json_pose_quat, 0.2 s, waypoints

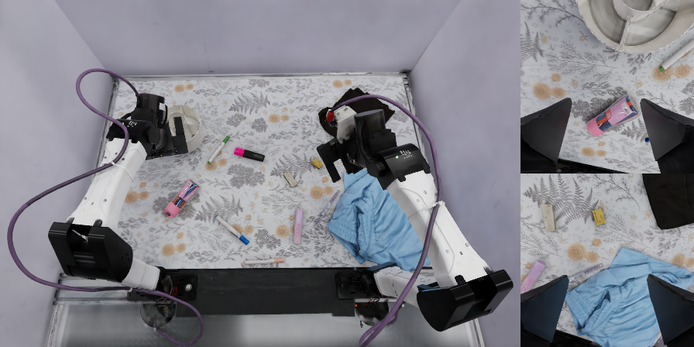R 319 -215 192, 54 18 -82, 49 -86 13, 93. L 371 290 146, 42 16 -89, 22 -97 -7, 84. Camera 4 9 896, 37 0 -93, -1 -100 -1
{"right": {"position": [0.319, -0.215, 0.192], "rotation": [0.016, -0.919, -0.261, -0.296], "gripper": 0.093}, "left": {"position": [0.371, 0.290, 0.146], "rotation": [0.058, -0.967, -0.100, -0.225], "gripper": 0.084}}

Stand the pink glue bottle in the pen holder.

{"right": {"position": [0.320, -0.215, 0.192]}, "left": {"position": [0.341, 0.285, 0.145], "rotation": [0.019, -0.968, -0.007, -0.249], "gripper": 0.083}}
